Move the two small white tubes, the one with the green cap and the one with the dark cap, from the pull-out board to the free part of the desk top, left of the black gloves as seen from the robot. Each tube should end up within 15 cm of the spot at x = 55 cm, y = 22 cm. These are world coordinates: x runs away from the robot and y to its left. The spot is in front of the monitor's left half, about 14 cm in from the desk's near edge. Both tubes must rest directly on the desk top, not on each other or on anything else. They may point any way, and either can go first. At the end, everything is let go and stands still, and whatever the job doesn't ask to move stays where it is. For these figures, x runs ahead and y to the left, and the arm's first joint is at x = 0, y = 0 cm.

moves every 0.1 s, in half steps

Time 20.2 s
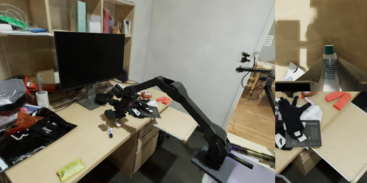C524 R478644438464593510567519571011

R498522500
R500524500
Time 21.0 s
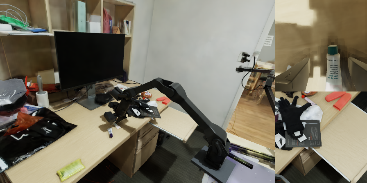C524 R477648437463592510567520572043

R504488501
R504478501
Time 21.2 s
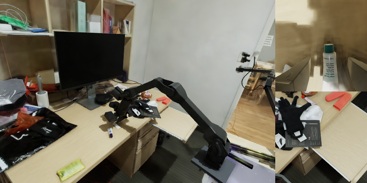C524 R478647438464593510568519571042

R500446498500500498540
R500420500502500500540
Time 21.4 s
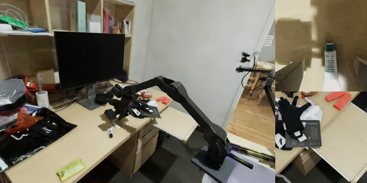C524 R478641438464593510568519571067

R514404490500500500530
R527402481500500500509
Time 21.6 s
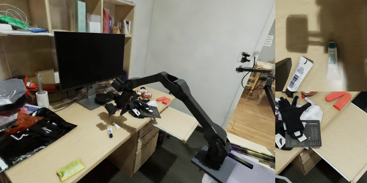C524 R479631437464593510568518571086

R520442487
R507482495
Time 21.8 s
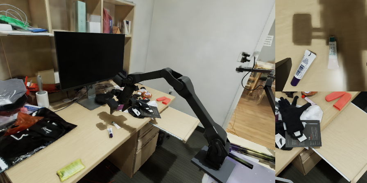C524 R481626436464593510568518571086

hold
hold
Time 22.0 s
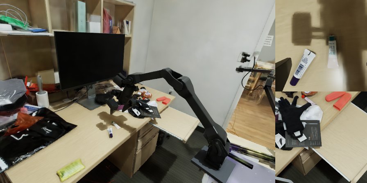C524 R481626436464593510568518571086

hold
hold
